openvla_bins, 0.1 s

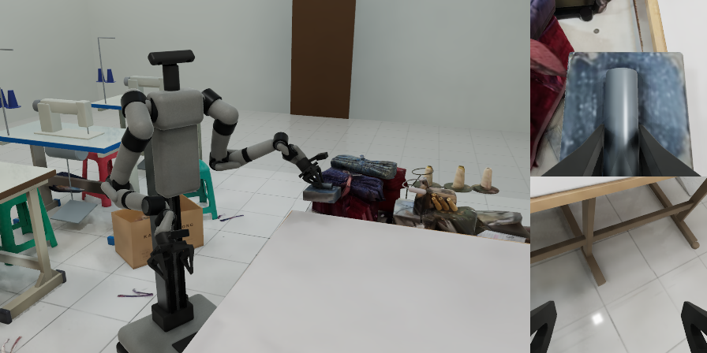R -265 295 1442, 42 82 -38, -73 5 -68, 89. L 236 35 2001, 63 77 -5, -42 29 -86, 23. Base. Camera 922, 0 -94 -34

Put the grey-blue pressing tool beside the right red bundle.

128 128 128 128 128 128 252 128 135 138 129 128 127 0 128 128 128
